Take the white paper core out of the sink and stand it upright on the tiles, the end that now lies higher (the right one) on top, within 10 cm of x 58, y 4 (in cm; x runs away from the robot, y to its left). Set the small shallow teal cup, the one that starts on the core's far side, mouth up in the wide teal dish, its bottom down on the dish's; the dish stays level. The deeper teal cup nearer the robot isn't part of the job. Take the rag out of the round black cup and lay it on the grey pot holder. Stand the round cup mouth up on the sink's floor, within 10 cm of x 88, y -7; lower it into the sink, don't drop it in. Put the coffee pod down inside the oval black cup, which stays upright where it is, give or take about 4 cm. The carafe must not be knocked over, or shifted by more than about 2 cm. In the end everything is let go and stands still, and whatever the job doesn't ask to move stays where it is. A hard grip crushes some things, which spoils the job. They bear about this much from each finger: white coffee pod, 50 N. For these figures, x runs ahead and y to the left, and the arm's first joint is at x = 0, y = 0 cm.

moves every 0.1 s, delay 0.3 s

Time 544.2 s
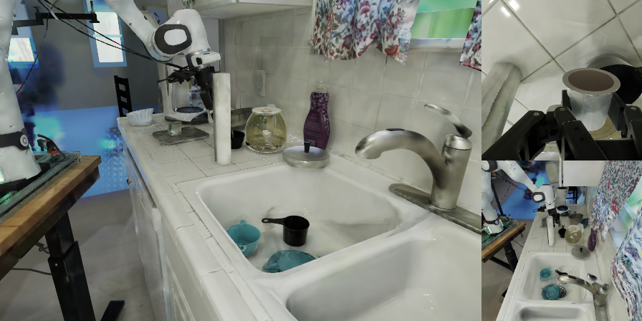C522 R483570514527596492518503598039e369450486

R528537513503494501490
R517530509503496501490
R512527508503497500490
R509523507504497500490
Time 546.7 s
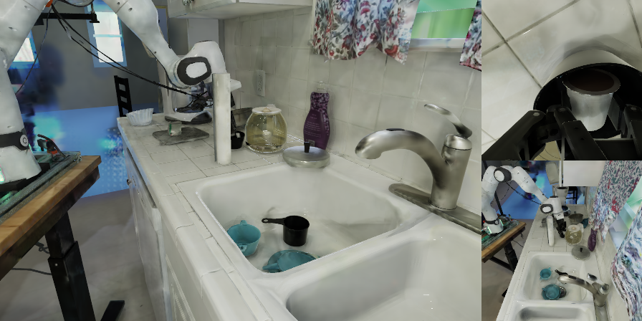C522 R497593522528596496505502600039e386468493

R498503500
R498503500
R498503500
R498503500
R498503500
R498503500500501501514
R498503500500501501511
R498503500500500501511
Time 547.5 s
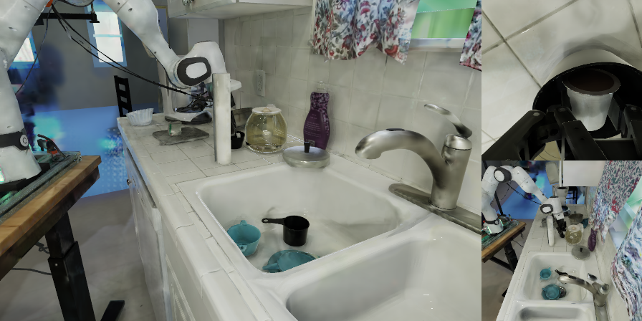C522 R497593522529596497505502600039e386468493

R498501500499500501505
R501494500
R503490500
R503490499
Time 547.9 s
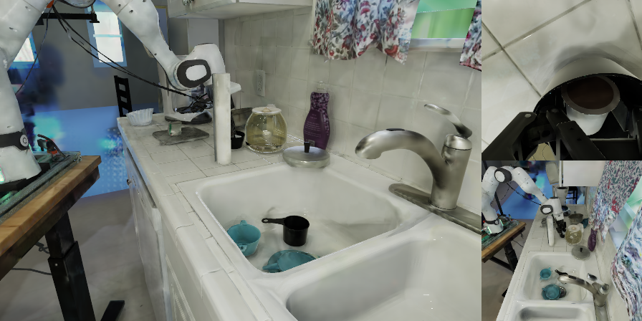C522 R496595522527596497505502600050e387468493

R501491499
R499493498
R498495497
R497497497
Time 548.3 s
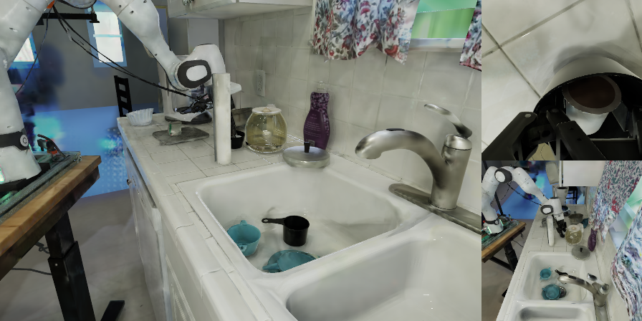C522 R497595523528596497505502600050e387469493

R497486497
R498474498
R492461497
R486453495
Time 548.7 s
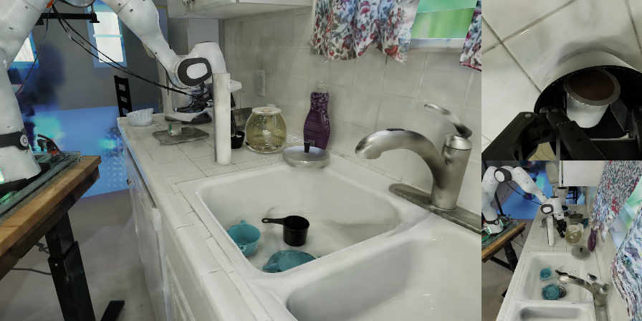C522 R497593522528596497505502600050e386468493

R476456492
R467462489
R461467487499499500538
R459470486499499500538
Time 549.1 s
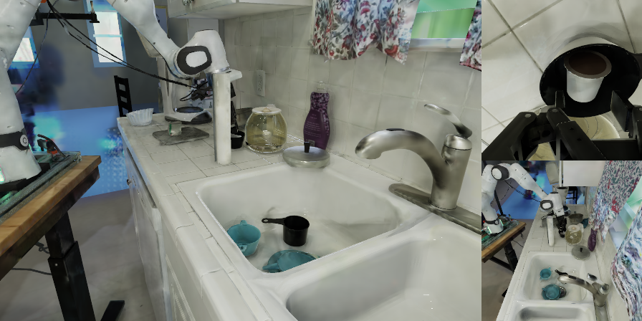C522 R497583522528596497506501600050e382463491

R458471486499499500535
R458470486499500500526
R459470487499500499517
R460470487499501499509
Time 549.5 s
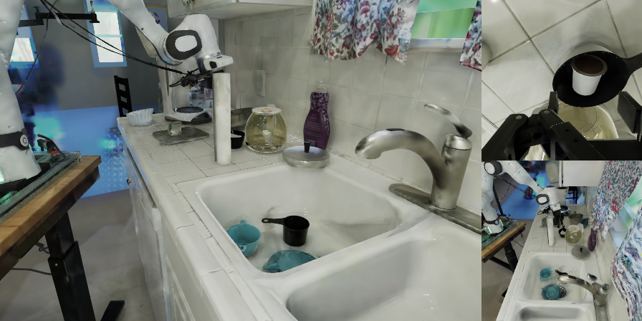C522 R489572519528596497505501600066e373454487

R470479491
R479488494
R488496497
R494502498
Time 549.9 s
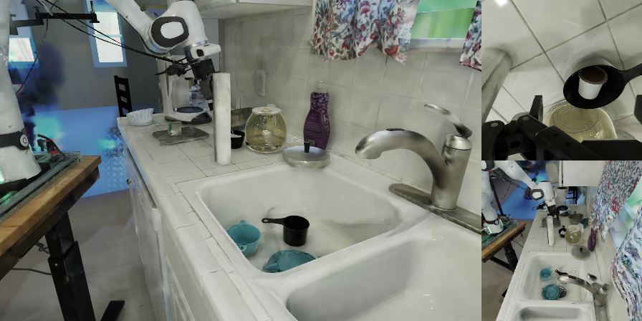C522 R479563516527596497504502600088e364447482

R498503499
R499502499
hold
hold
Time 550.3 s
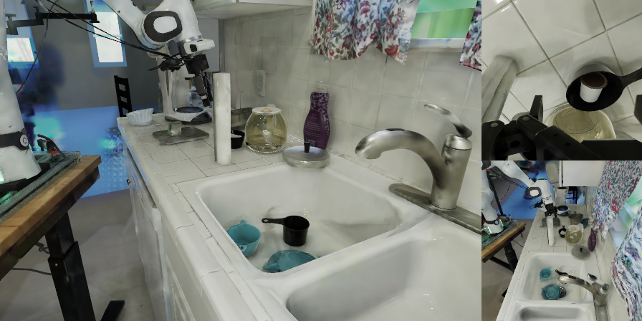C522 R475560515527596497504502600088e360444479

hold
hold
hold
hold
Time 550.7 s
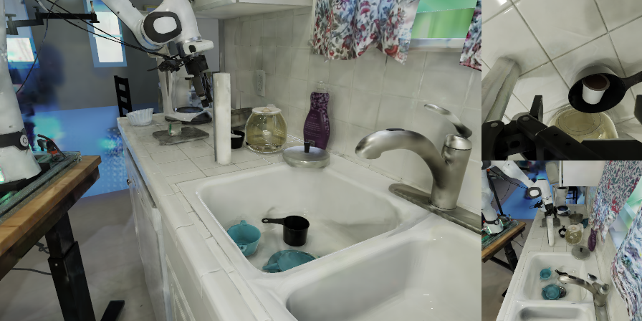C522 R474561515527596496505503600088e360444480

hold
hold
hold
hold
